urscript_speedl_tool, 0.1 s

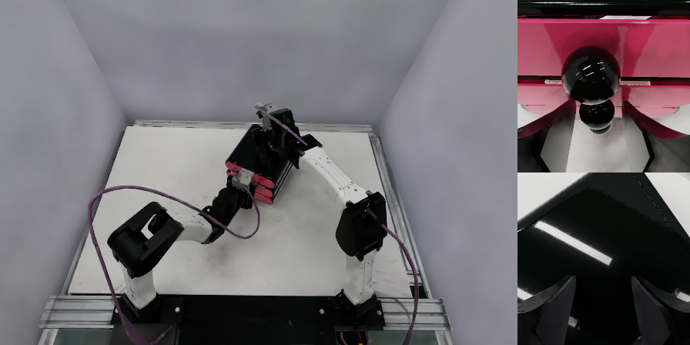R 45 734 586, -36 63 68, 88 0 47, 53. L -16 843 489, 42 25 87, 90 0 -43, 47. Camera 938, 2 84 55, 100 -3 0

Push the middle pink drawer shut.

speedl(in_tool([0.000, 0.000, 0.000, 0.00, 0.00, 0.00]), a=5) # right
rq_move(104) # right
speedl(in_tool([-0.001, 0.002, -0.004, 0.00, 0.00, 0.00]), a=5) # left
rq_move(115) # left
